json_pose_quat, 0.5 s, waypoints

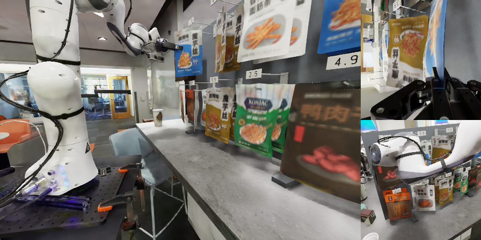R 453 359 538, 74 -61 -29, 63 77 -1, 8. Camera 316 -531 291, 13 97 -19, 99 -14 -3
{"arm": {"position": [0.453, 0.359, 0.538], "rotation": [0.559, 0.268, 0.758, -0.203], "gripper": 0.008}}

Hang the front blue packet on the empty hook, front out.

{"arm": {"position": [0.467, 0.367, 0.546], "rotation": [0.566, 0.256, 0.757, -0.204]}}
